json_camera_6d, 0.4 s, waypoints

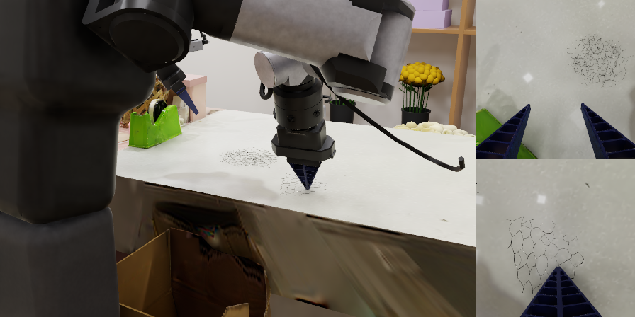R 141 52 1137, 17 75 64, 91 12 -39, 1. L -110 -125 1377, 58 72 38, 25 28 -93, 71. Camera 400, 0 -95 -30
{"right": {"position": [0.141, 0.052, 1.137], "rotation": [0.374, -0.647, 0.665, 0.912, 0.125, -0.391], "gripper": 0.001}, "left": {"position": [-0.110, -0.125, 1.377], "rotation": [0.771, -0.636, 0.018, 0.254, 0.282, -0.925], "gripper": 0.071}}

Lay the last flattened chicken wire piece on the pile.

{"right": {"position": [0.138, 0.051, 1.134], "rotation": [0.377, -0.639, 0.671, 0.911, 0.125, -0.392], "gripper": 0.000}, "left": {"position": [-0.115, -0.139, 1.376], "rotation": [0.760, -0.649, -0.003, 0.240, 0.285, -0.928], "gripper": 0.072}}
